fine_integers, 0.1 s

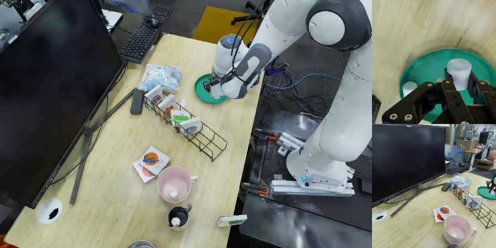R 415 -226 70, 8 -13 -99, 90 43 2, 24. Camera 319 494 972, 17 -49 -85, -95 -32 0
41508,-22602,6971,16121,25368,-982,2383

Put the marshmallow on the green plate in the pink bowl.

40782,-18292,10164,15292,25864,-910,2410
